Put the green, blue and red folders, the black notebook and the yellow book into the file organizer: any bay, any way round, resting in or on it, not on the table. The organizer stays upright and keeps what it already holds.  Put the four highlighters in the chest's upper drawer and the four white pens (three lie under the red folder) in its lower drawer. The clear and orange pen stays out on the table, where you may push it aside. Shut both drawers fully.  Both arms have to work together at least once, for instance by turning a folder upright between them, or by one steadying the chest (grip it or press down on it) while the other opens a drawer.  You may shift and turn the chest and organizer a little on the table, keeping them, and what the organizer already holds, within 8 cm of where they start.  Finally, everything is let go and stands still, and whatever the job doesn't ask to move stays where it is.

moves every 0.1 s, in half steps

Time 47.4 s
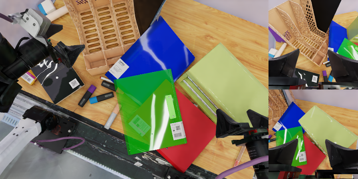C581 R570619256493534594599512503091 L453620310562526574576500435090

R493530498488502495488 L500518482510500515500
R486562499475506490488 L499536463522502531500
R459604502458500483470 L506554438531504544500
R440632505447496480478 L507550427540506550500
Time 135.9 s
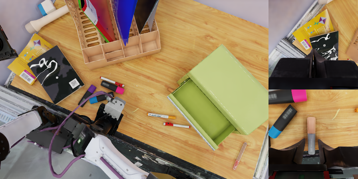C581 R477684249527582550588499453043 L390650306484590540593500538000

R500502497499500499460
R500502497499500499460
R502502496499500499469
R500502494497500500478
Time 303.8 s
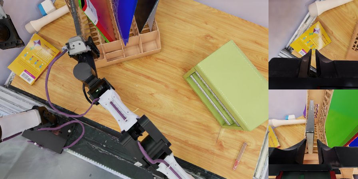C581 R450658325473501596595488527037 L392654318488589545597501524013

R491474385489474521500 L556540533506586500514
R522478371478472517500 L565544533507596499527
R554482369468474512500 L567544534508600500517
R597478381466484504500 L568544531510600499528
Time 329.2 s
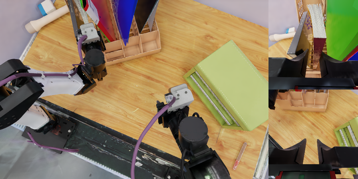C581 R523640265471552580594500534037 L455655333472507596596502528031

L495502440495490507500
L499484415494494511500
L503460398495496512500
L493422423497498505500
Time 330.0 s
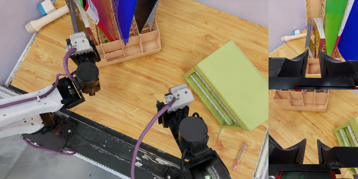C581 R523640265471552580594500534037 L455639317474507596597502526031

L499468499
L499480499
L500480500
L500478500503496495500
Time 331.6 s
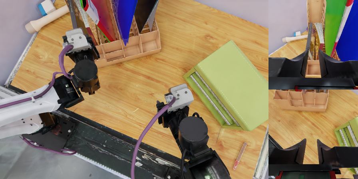C581 R523640265471552580594500534037 L454635318472506596596500528031

L499508499
L499508499
L499508499
L499508499
L499508499
L499506499
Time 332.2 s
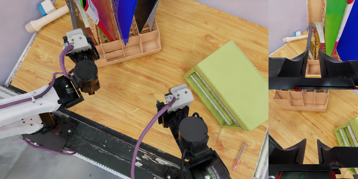C581 R523640265471552580594500534037 L454635318472506596596501528031

hold
hold
hold
hold
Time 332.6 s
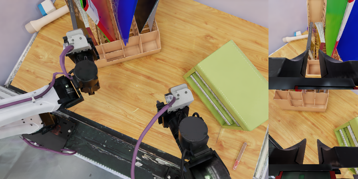C581 R523640265471552580594500534037 L454636318472506596596501528031

hold
hold
hold
hold
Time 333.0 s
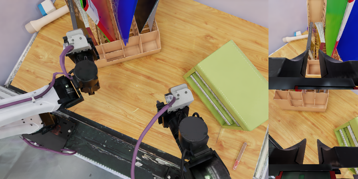C581 R523640265471552580594500534037 L454636318472506596596501528031

done
